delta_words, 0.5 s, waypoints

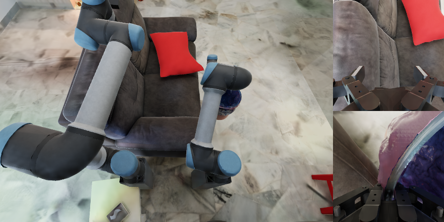R 363 1122 817, 7 90 -43, 84 -29 -47, 9. L -246 505 693, -5 88 47, 100 7 -2, 84. Camera 1612, 0 87 48, 100 0 0

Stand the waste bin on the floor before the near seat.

R right 58 down 202 near 22 tipaway 3 cw 5 tipleft 4 close 9 L right 0 close 1
